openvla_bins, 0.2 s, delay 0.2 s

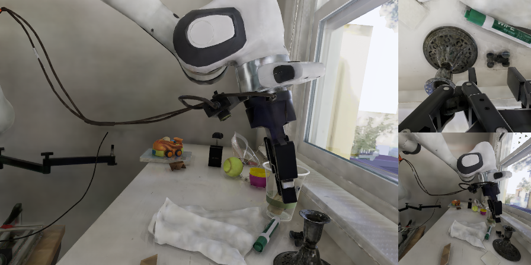R 145 99 412, 20 98 2, 15 -5 99, 41. Camera 240, 8 -99 -14

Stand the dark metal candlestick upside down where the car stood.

125 127 126 120 151 114 138
